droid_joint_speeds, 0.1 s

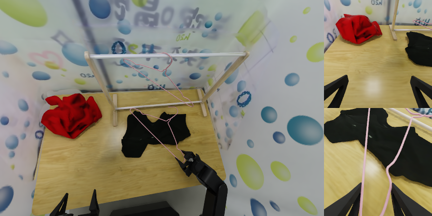R joints -26 7 -20 -74 -7 62 52, 654 -221 76, 63 47 -62, 65 -76 8, 45. L joints -3 -5 1 114 6 1 -42, 550 221 134, 93 -2 -36, -1 -100 3, 100. Torso joints 80. Base. Camera 621 -15 794, 39 -18 -90, -12 -98 15

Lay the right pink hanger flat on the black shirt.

[0.05, 0.00, 0.07, 0.38, 0.36, 0.00, -0.60, 1.00, 0.00, 0.00, 0.00, 0.00, 0.00, 0.00, 0.00, 0.01, 0.000, 0.000, 0.000, 0.00]
